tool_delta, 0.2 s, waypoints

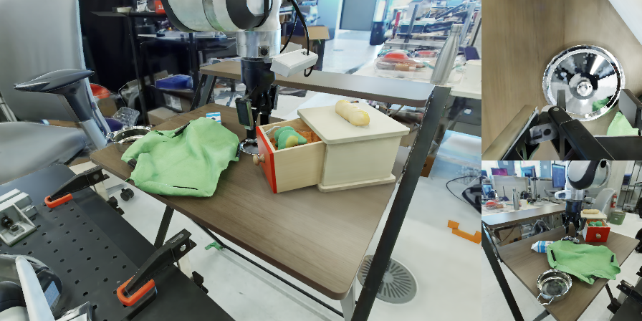R 31 271 586, 0 100 -1, -56 -1 -83, 58. Camera 315, -2 52 86, 100 4 0

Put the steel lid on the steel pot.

R502494529500500499496
